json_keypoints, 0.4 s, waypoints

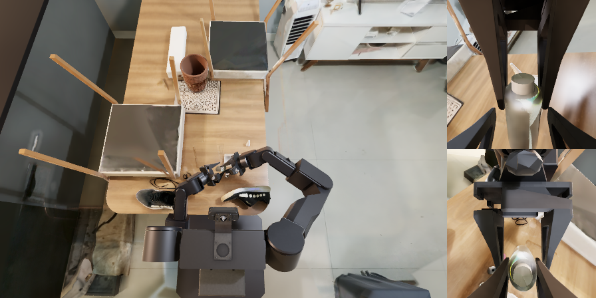R 333 -4 207, -14 83 -55, 79 42 44, 25. L 342 13 176, 59 -73 -35, -79 -42 -44, 52. Camera 50 6 1293, 33 -1 -94, 1 -100 1
{"right": {"points": [349.0, -102.8, 272.2, 314.8, -13.1, 196.7, 350.8, 6.0, 216.7]}, "left": {"points": [271.3, 101.0, 218.2, 313.3, -1.7, 160.1, 370.1, 28.6, 191.8]}}

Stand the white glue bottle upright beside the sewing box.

{"right": {"points": [355.4, -112.0, 271.7, 323.1, -21.4, 197.1, 355.4, -4.6, 214.5]}, "left": {"points": [265.8, 107.6, 220.9, 306.1, 4.0, 162.1, 365.8, 35.8, 195.3]}}
